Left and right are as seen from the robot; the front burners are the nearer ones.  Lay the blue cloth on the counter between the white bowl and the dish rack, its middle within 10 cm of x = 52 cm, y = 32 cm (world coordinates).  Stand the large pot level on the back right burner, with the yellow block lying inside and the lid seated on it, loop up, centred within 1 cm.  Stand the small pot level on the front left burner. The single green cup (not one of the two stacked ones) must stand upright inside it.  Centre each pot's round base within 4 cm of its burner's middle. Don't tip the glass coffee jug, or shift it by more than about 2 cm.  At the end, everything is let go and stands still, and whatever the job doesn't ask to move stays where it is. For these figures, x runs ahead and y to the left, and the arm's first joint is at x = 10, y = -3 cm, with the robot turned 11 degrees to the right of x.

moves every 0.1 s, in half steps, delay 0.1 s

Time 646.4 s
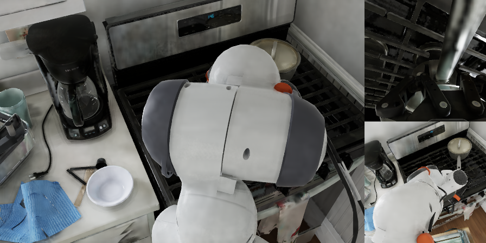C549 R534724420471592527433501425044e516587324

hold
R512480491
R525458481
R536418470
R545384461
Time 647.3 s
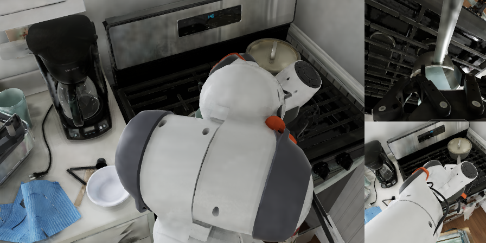C549 R539705416471592525435500424057e508588308

R507386488489506489511
R510434487489506491505
R514476485491506495500
R517496485490506497500
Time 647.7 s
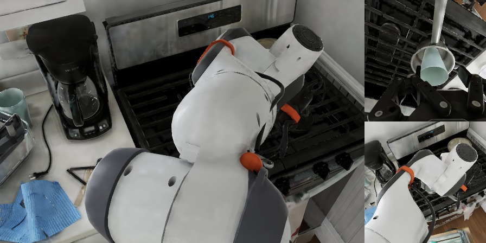C549 R538688416475594524435502424070e502591298

R518500486490506497500
R517500488491506495500
R513498493492504497500
R508496499
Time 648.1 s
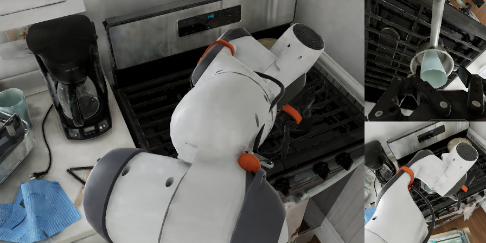C549 R539688415476595522434501425070e501591299

R503496502
R502498504
hold
hold
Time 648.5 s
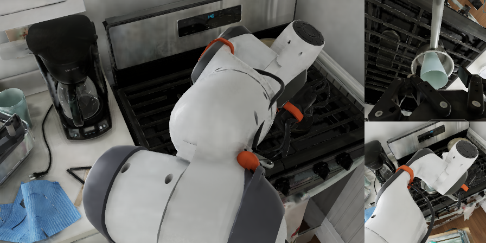C549 R540688415477595520433500425070e501591299

hold
hold
hold
hold
